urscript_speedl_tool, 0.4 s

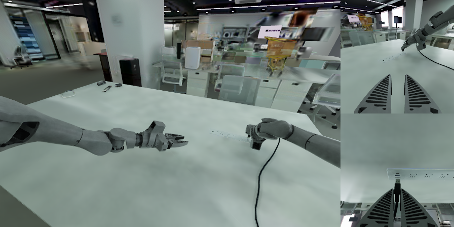R 525 557 712, 31 62 72, -92 0 40, 16. L 73 488 561, 86 34 38, 40 0 -92, 35. Base. Camera 606, 0 50 87, 100 -1 0

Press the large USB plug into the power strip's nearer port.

speedl(in_tool([0.004, 0.000, 0.002, 0.00, 0.00, -0.01]), a=5) # right
rq_move(255) # right
speedl(in_tool([0.000, 0.000, 0.000, 0.00, 0.00, 0.00]), a=5) # left
rq_move(178) # left
set_base([0.000, 0.000, 0.000])
